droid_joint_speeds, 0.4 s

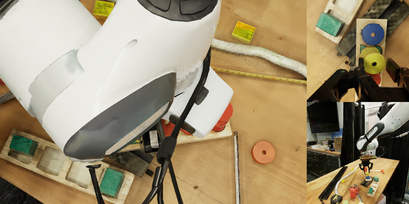R joints 15 16 -20 -117 7 124 32, 555 -34 67, -14 1 -99, 64 76 -8, 35. Camera 461 -134 677, 20 17 -96, 64 -76 0

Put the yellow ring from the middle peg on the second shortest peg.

[-0.02, -0.01, 0.03, -0.01, -0.02, 0.02, 0.01, 0.72]
